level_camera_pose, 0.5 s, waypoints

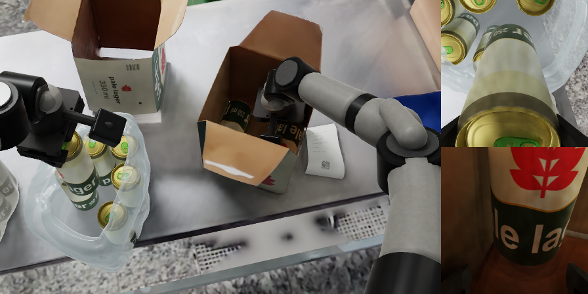R 149 1019 574, 35 92 16, -91 29 30, 62. L -247 759 376, -4 100 -1, -18 -2 -98, 56. Camera 1100, 0 90 44, 100 0 0
R537755393535592516409529530062 L438690344496600499482498402056

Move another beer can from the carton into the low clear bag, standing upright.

R537763393534593516409528530062 L439706345496600499482498402045
